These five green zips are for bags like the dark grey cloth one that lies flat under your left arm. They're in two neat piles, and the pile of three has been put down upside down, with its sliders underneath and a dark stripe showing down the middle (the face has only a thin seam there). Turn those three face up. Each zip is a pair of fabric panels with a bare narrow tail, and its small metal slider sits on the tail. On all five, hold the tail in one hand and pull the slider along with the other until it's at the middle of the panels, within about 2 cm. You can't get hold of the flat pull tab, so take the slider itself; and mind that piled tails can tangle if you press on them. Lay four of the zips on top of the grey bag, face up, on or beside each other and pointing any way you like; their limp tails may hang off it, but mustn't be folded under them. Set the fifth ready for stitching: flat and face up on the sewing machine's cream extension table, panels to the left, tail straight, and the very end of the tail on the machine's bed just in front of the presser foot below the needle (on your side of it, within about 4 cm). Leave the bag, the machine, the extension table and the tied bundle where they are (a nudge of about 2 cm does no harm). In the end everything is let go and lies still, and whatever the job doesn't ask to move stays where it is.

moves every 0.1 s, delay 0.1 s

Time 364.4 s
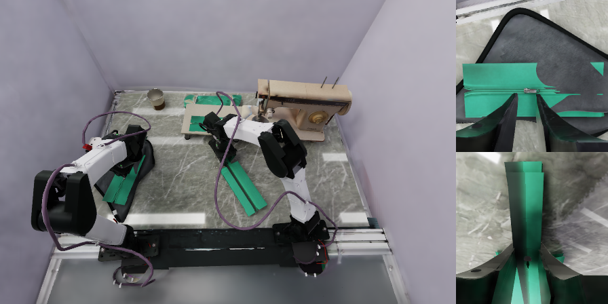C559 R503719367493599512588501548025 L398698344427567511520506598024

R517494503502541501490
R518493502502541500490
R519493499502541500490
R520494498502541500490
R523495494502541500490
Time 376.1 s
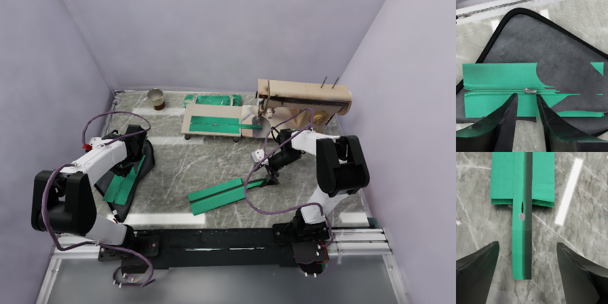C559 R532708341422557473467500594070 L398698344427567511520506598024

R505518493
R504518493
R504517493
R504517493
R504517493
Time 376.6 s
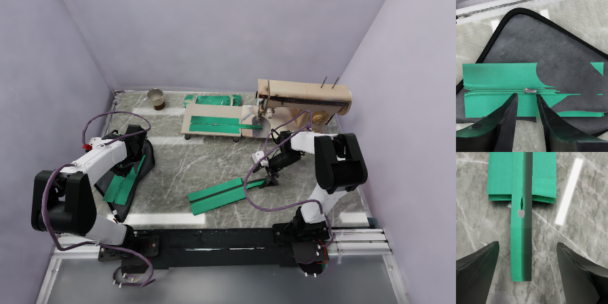C559 R532711341422557473467500594070 L398698344427567511520506598024

R504517493
R504517492
R504517492
R504517492
R504517492
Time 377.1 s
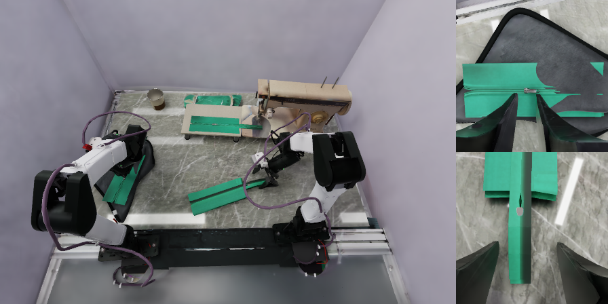C559 R532714342422557473467500594070 L398698344427567511520506598024

R504517492
R504517492
R503517492
R503517492
R503516492
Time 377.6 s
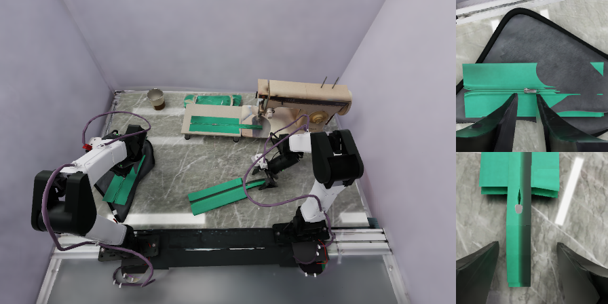C559 R532716342422557473467500594070 L398698344427567511520506598024

R504516491
R500500500500500500500
R500500500
R500499500
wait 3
R501497498
R502495497
R504490495499501499500
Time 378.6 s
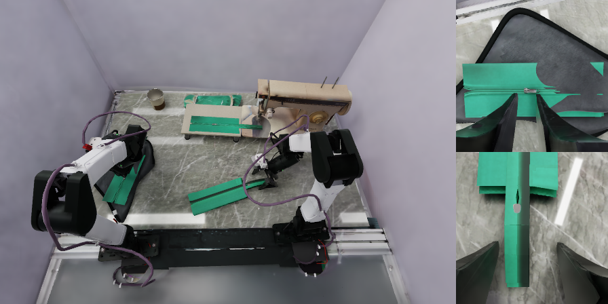C559 R532716342422556473467500594070 L398698344427567511520506598024

R504486493
R501487493500501498500
R498491492
R497497492
R497501491497501498500
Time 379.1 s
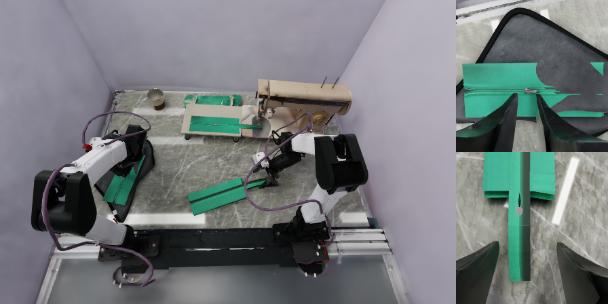C559 R532712342422557475468497595070 L398698344427567511520506598024

R496503490497501498500
R497503492497501498500
R499503492
R500504493
R501504494
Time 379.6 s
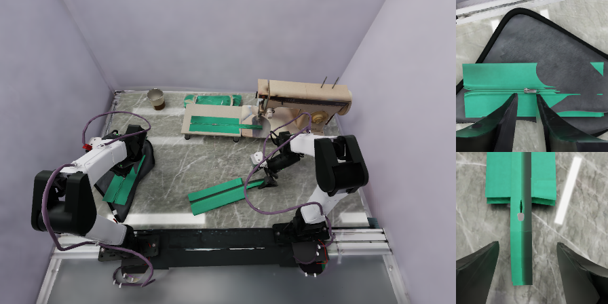C559 R531712341422557474468500595070 L398698344427567511520506598024

R501504494
R501504494
R500503494
R500502496
hold
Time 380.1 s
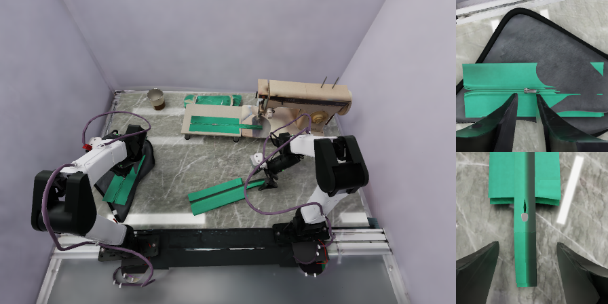C559 R531712340422557474469501595070 L398698344427567511520506598024

hold
hold
hold
R500500499500499500460
R500500500500499500460
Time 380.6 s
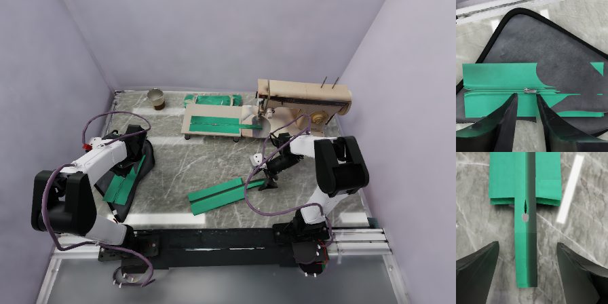C559 R531712340423558474469501595065 L398698344427567511520506598024

R500500500500499500460
R500500500500499500469
R500500500500500501473
R500500500500500501476
R500500500500500501476
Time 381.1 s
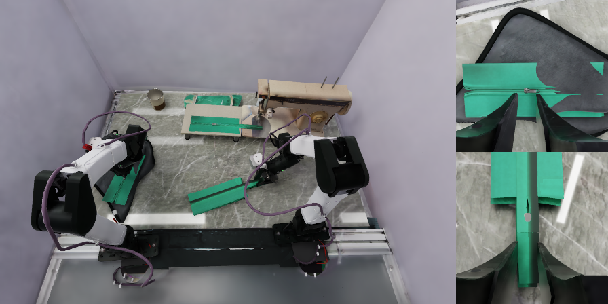C559 R531713340423558474469501595025 L398698344427567511520506598024

R500500499500500501476
R499496499500500500490
R499491498500500499490
R498483498501500497490
R496475497501500495490
R496474498501500494490
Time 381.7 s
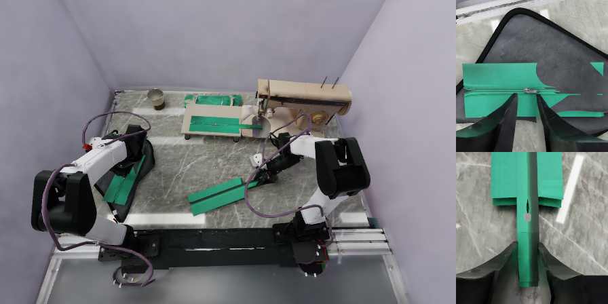C559 R531711339423559474468500595025 L398698344427567511520506598024

R497476501500501494490
R500485502499502496490
R501492502498502497490
R501495502499502498490
R500495504
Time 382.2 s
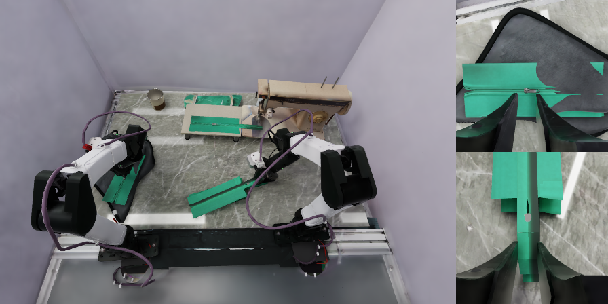C559 R530705338426562473466501594025 L398698344427567511520506598024

R500495505
R500495505
R499495505
R499496504
R499497502
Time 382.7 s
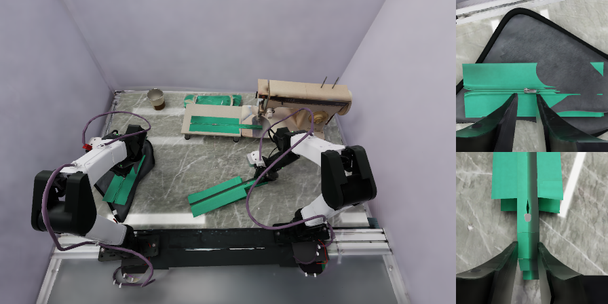C559 R530704338426563474468501595025 L398698344427567511520506598024

hold
hold
hold
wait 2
R498494499499501498490
R496488498498502496490
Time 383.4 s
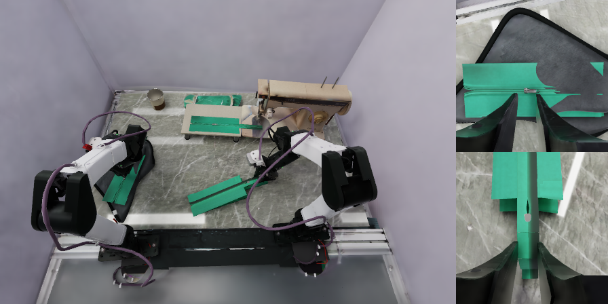C559 R530704339427563474468501595025 L398698344427567511520506598024

R491472495495504491490
R488459492491507487490
R484453488485513483490
R485454484478519480490
R486462481471525478490
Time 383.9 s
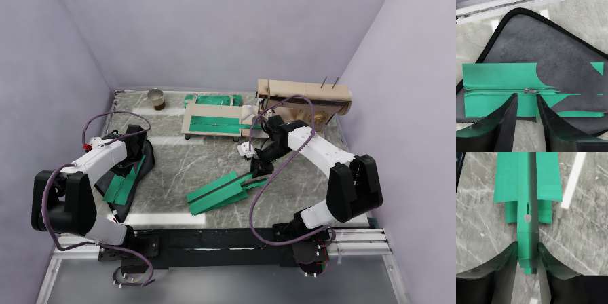C559 R524690338432569475471507596025 L398698344427567511520506598024

R488467481466529476490
R489475484463532478490 L507498500501502499500
R489482487460533479490 L515495500502505498500
R490487490460534481490 L535488500506513495500
R489487492460534483490 L553481499509520491500
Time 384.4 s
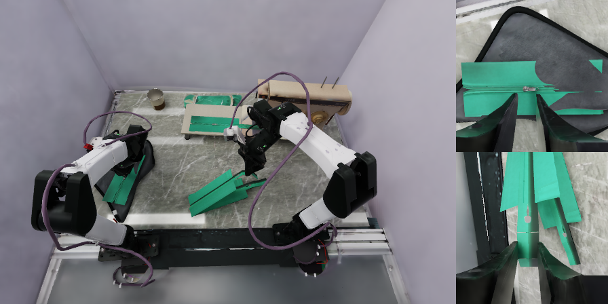C559 R517675334440573469506543590025 L400698345427567513523506597024

R488488496461534486490 L568474496512525488500
R487488498462534489490 L573475492511527487500
R486489502462535492490 L575479489509527487500
R486489505462536494490 L575482489508527487500
R488490510462536496490 L575480490509527486500
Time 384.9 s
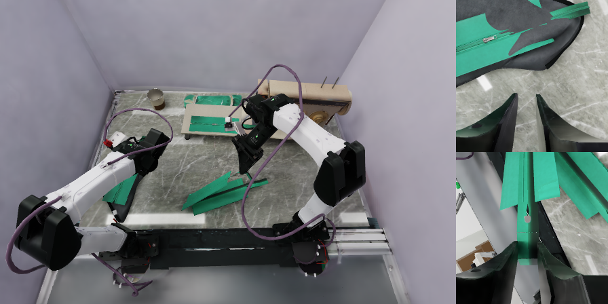C559 R513671332439570464545569557025 L427687346447569548555485582024

R489492513463536497490 L575476493510527486500
R491495515462535498490 L578471498512527484500
R493500517462535499490 L581467502514528483500
R496505518461534499490 L584464504515529482500
R498509519461534500490 L585462503515530482500
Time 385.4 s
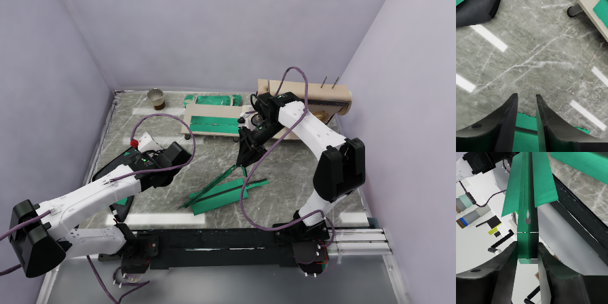C559 R512667336428561466564577503025 L455681343477568570578470555024

R500510520462533501490 L587459503516531482500
R502511520462532502490 L589457504516532481500
R506511519462531502490 L587462505515530483500
R509514517462531501490 L585467506513527484500
R512516514462530501490 L578479507510521488500
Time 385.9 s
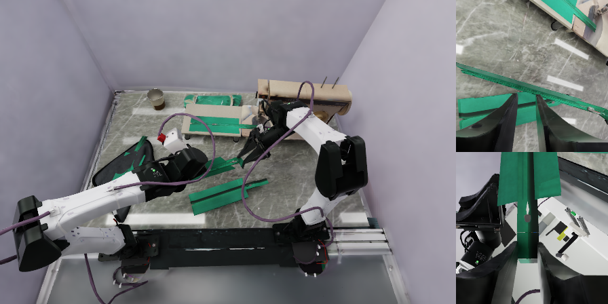C559 R514669342417549474555564447025 L483672342514557581585451520024

R513515513462530501490 L570487507508515490500
R514509512466529503490 L562493508506510491500
R514505512468529504490 L555496508505506492500
R511503509475523504490 L544494507504504492500
R507502508480518505490 L535491506504503492500
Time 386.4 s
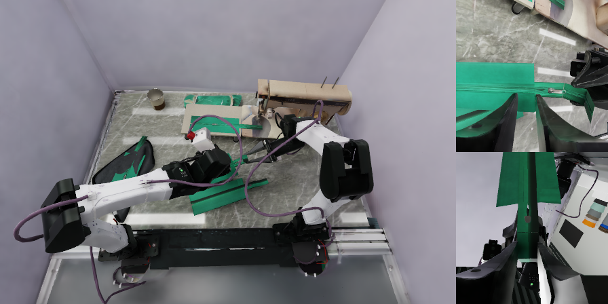C559 R520676345411544484531530410025 L503675344527553580585447506024

R503500507488511505490 L523486504504502492500
R502500504493507505490 L517483504503501493500
R501499503496504505490 L514483503503501493500
R502499501498503505490 L513485502503501494500
R502499500498503505490 L511488501502501495500
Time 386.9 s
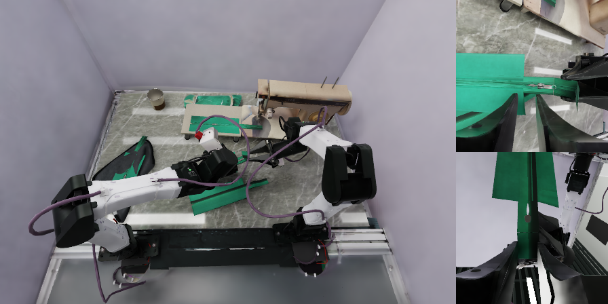C559 R521676347410542489520518404025 L508675345529552581584446504024

R502500499499502505490 L510489501502501495500
R501500499499502504490 L509490501502501495500
L507492501502500496500
L504495501
L502497500
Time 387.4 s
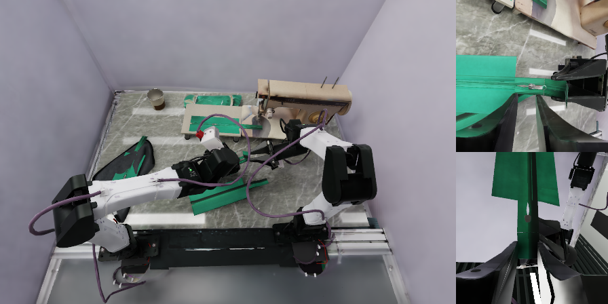C559 R521676347408539490517517403025 L510672346532549581582442503024

hold
hold
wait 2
L501503502
L503506504500501501500
L505508507
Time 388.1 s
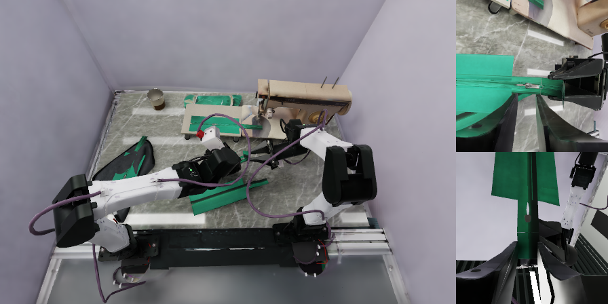C559 R521676347408538491517518403025 L511672346532548581581442502024

L506508508501502501500
L506506508
L505504506
L504503505
L502502504
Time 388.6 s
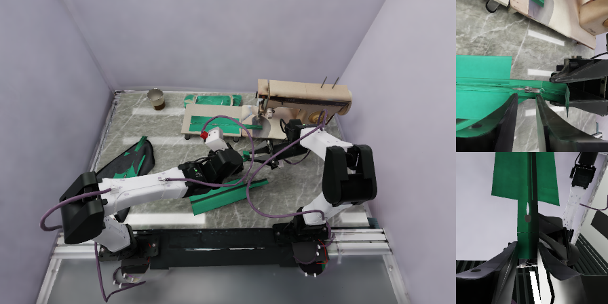C559 R521676347408538491517518403025 L513675347532548582581442502024

L502502504
L501502503
L501503504
L501503503
L501503503
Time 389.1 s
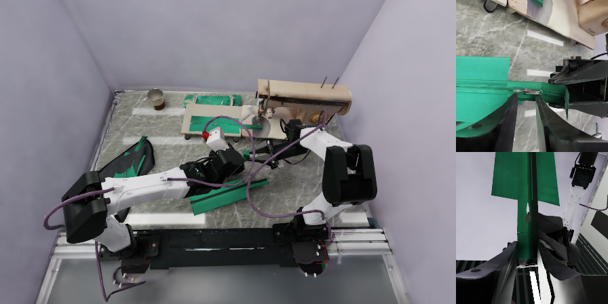C559 R521676347408538491517518403025 L514675347533547582581442501024

L501502503
L501502503
L501501503
L500501503
L500501503
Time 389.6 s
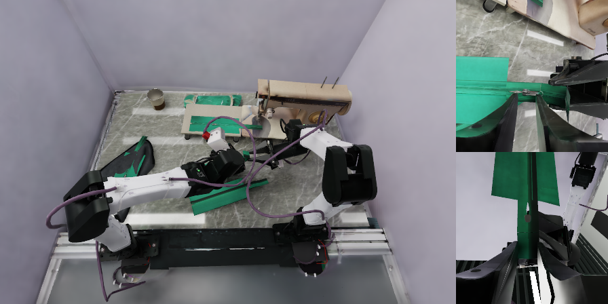C559 R521676347408538491517518403025 L515676348533548582581442501024

L500501503
L500502502
L500502502
hold
hold
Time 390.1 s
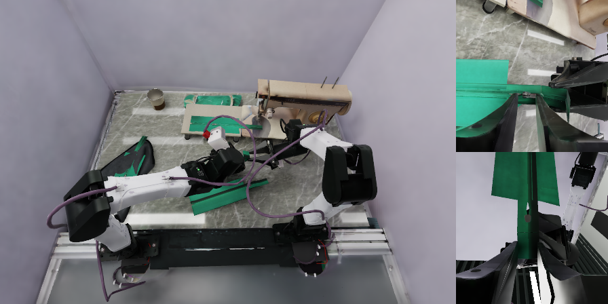C559 R521676347408538491517518403025 L515676349533548581582442500024

hold
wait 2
L502503500
L503504500
L504506501
L505506501
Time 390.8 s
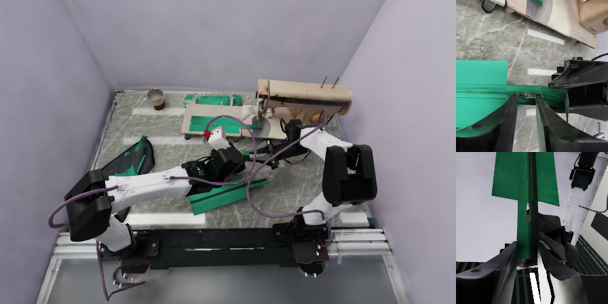C559 R522676348408539491517518403025 L515677349534548581582442500024

R499497500 L504505501
R499496500 L503504500
R498496500 L502503499500500500476
R498496500 L502503499500500500476
R498496500 L501504499500500501485
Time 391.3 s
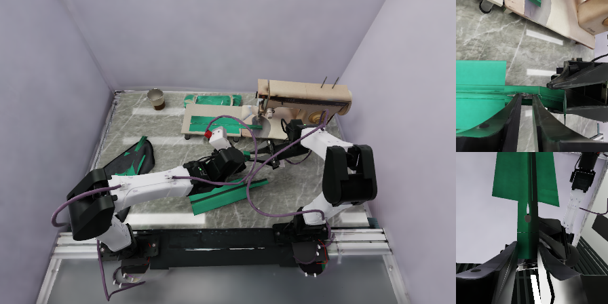C559 R522677348409540492516518403025 L516677349534547581581442500013

R498496500 L501504499500500501491
R498496500 L501504499500500501491
R498496500 L501504499500500501491
R498496500 L497505499
R499496499 L493505498
R499496499 L482512498
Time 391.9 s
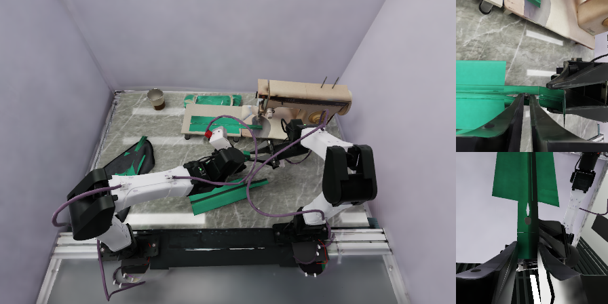C559 R522677348409540492516518403025 L516677350534547582581442500010

R499496499 L473518496
R499496499 L462527496
R499496499 L456532496
R500497500 L465526497
L463528497498501503491
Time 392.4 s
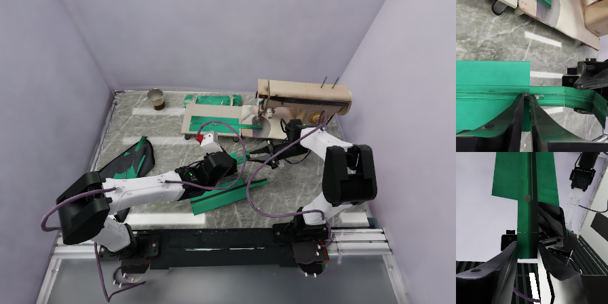C559 R522676348408538491517519403025 L509681349536544582579439499010

R502500501 L458534498497500506491
R502501501 L458535498497499507491
R502501501 L461532498498499508491
R502501501 L464528497498499507491
R501501501 L464527497498499507491
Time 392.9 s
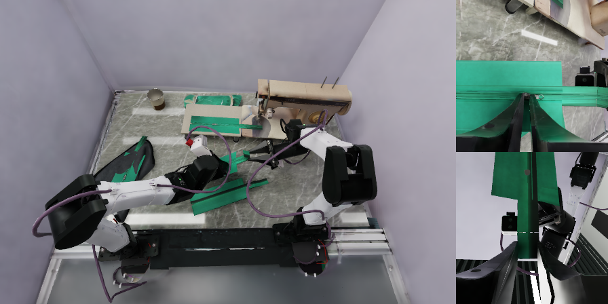C559 R521676348408538491517518403025 L501688349538544581578437498010

L466525497498499507491
L470522497499499507491
L474518497499499508491
R501502501 L475517496499498508491
R501502500 L475517496498498508491
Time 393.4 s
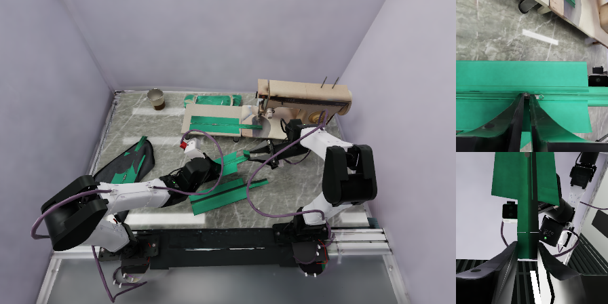C559 R522675348408537491516518403025 L496692350538544581577437498010

R500502500 L473518496498498508491
R500502500 L472518496498499507491
L472518496498499507491
R501502500 L475516496498498508491
R500502500 L478513496499498507491
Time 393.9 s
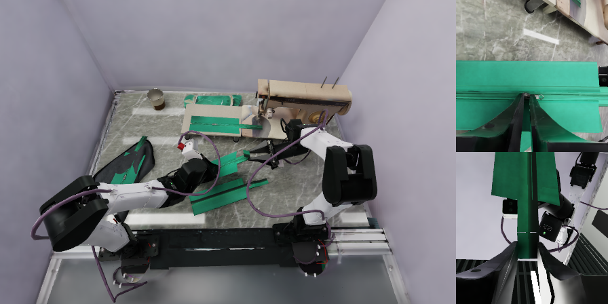C559 R522675348408537491516518403025 L494695350538545581578437498010

L480512496499498507491
L480511496499498507491
R501502501 L481511496499498507491
R501502501 L481510496499498507491
L483510496499498507491
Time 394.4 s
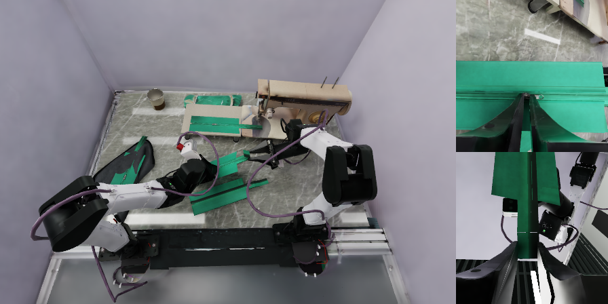C559 R522675348408537491516518403025 L492695349538545581578438498010

L487508497499499506491
L493506498499499504491
L496505499
L497504499
L498503499
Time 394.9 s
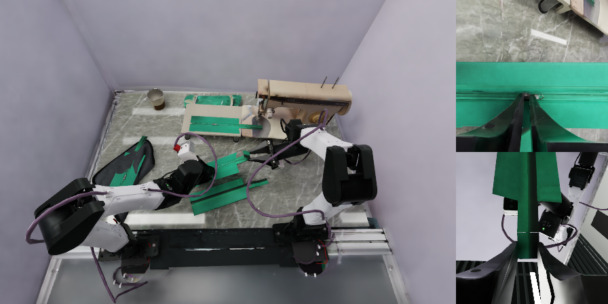C559 R522676347408538491517518403025 L489697349535547581581441499010

hold
hold
hold
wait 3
R500499501501500500538 L502499500
R499499500501500500538 L502499500
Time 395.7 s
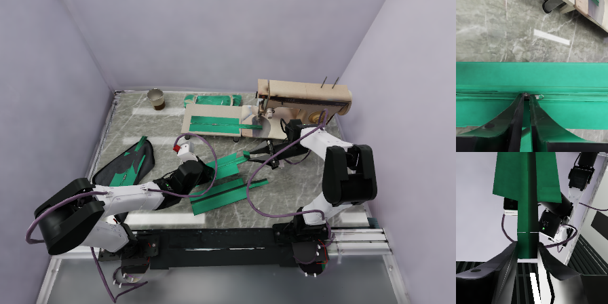C559 R522676347408539491517518403025 L488698349533548581582443500010

R500499501500500500536 L502499500
R500500500 L506493502501500496491
L507490504502500495491
L507490504502500495491
L507490504502500495491
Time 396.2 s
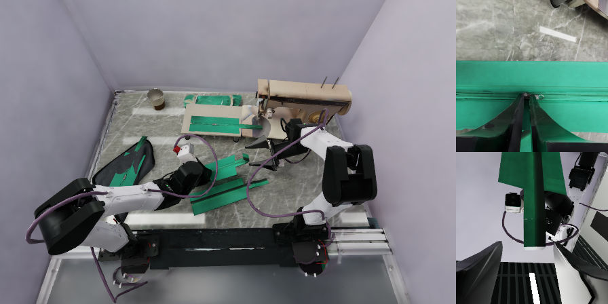C559 R522676348408539491517519403062 L486700348532551580584446501010

R507498499 L504489503502500495491
R514495499 L501488502502500496491
R525491497503498501500 L491484499501500497491
R534490494506495502500 L483480496500500498491
R527496487516488503500 L470478496497499505491
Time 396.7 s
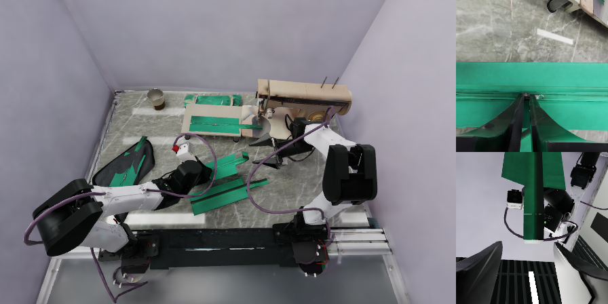C559 R526673349408538494516522404062 L486697349532548581582443501010

R517501479525481504500 L460485495492499513491
R506506473534474505500 L451493497486499525491
R503509473540472506500 L448492501482499532491
R502511475544470506500 L446489502479499537491
R502512475546470507500 L442492500477499540491
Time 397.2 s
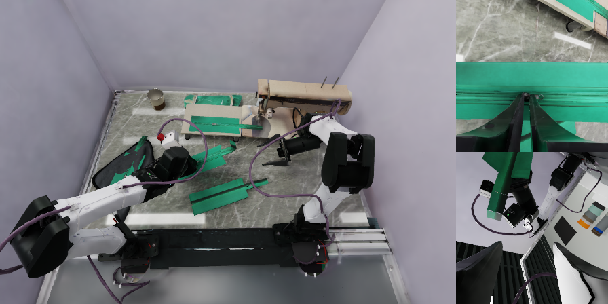C559 R532672346407534489529554421062 L471687352519557580589456510010

R502512476546470506500 L435500496475496539491
R503513477546470506500 L427506494475492538491
R504514477546470506500 L418505492478485530491
R504514478546470506500 L414500493483480522491
R505514478546470506500 L411496494488474514491
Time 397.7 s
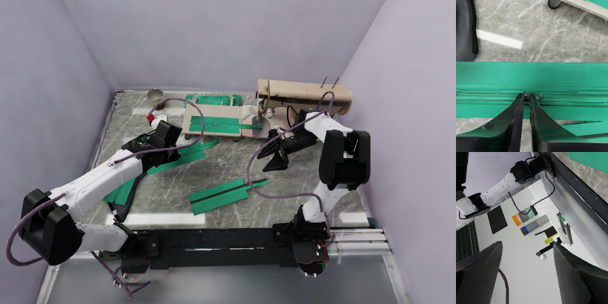C559 R531674341408534480539588474062 L449684357487575565596493527010

R505513479547470506500 L411494496492471510491
R505515481549470506500 L418493497494470507491
R506516484550470507500 L425493498496469505491
R506527490550470507500 L441500499495467505491
R506538496549470506500 L454509498493465505491
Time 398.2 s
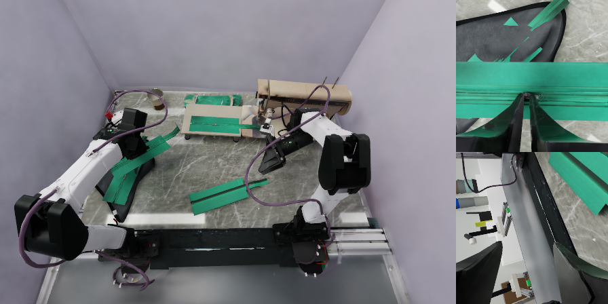C559 R531677336412539472528589536062 L416683358458577548578503562010

R506549500549470506505 L467519496490463505491
R506553502549470506505 L473522493490461506491
R506554505550470506506 L475520491491460507491
R506554508551470506500 L476517489492462507491
R506553509552470506505 L480510487493469507491
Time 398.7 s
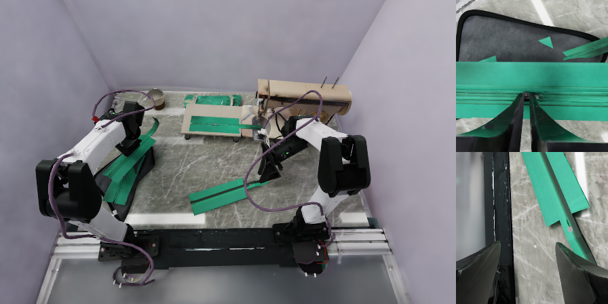C559 R531691336417546469502558582067 L405691360442579519546513588010

R506552511552471506500 L483505486494476507491
R505543510545475505500 L489499486495485506491
R504534509537479504500 L492495488495491505491
R504522507526485501500 L493494489495495505491
R504515503516490499500 L493494490495497505491
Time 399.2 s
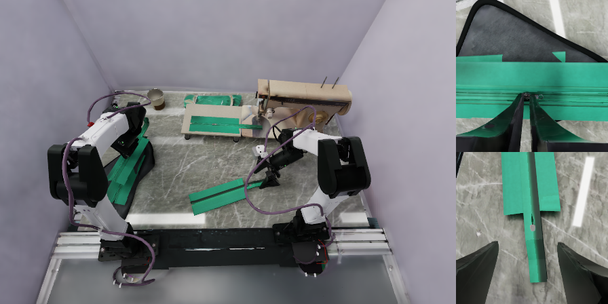C559 R532705339420553472475512596071 L402695359438578503524515596010

R504511498509494498500 L494496491495498505491
R504509495505495497500 L494496490494498504491
R504509492503496497500 L495497491495499504491
R505508492502497496500 L496497493496499503491
R504507492501498497500 L497498494497500502491
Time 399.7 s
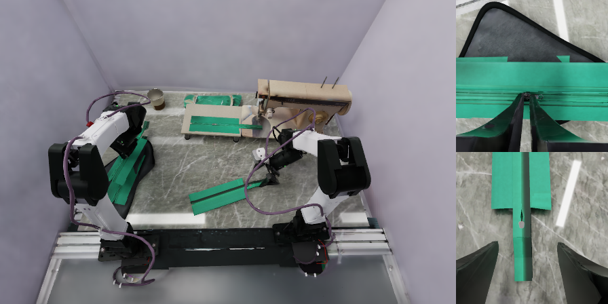C559 R532707341421555474470501595071 L401694358435576500521518596010

R503504496 L499499497
R501502499
R501501499
hold
hold
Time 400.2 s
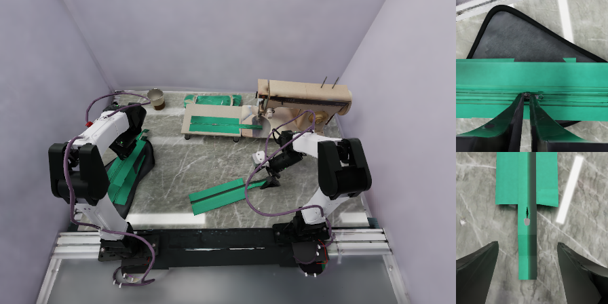C559 R533708340423558474468501595071 L400694357434575498521521596010

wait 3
R501502500 L500505498502500499491
R502506500499500500500 L500511495504500499491
R502509500 L499522489507500498491
R502512500 L498530481510500497491
R501515499 L497528481513500497491
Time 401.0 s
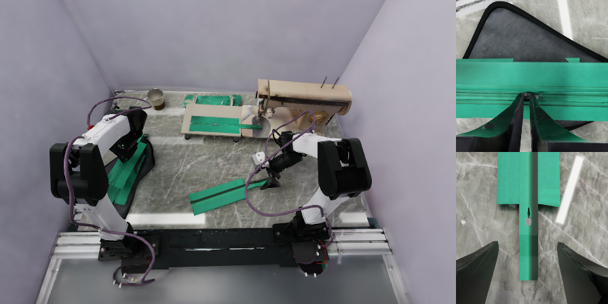C559 R533709339423558473467500595071 L400699354434575498520520596010

R500517499 L498523488516500497491
R500515500 L499518495514501497491
R500513501 L500515496510501497491
R500510502 L501510497507501497491
R500508501 L502507496505501497491
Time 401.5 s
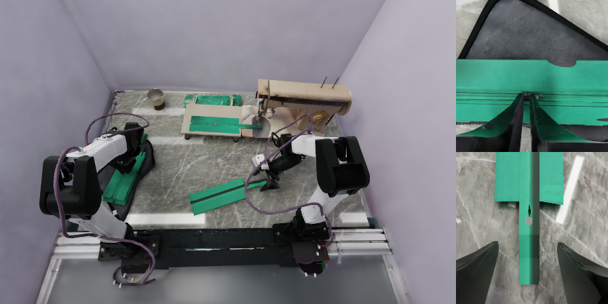C559 R533712339423558473467500594071 L398707348434575505519511598010

R501507500 L503504496504501497491
R501506499497500500500 L503503496503501497491
R501506499497500500500 L503502496503501497515
R500506498497500500500 L503501496502501497515
R500504499 L503501495502501497514
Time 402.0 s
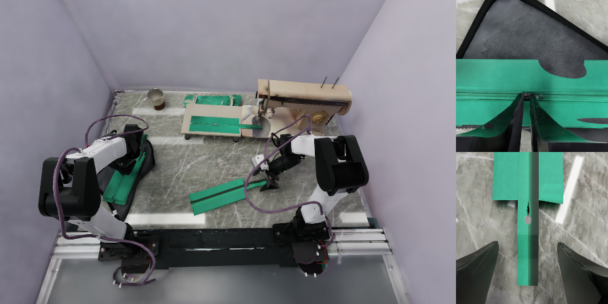C559 R533714339423558473467500594071 L398708348434575506519508598016

L503501495502501497500
L503501496501501497500
L503501499
L502502500
L502502500
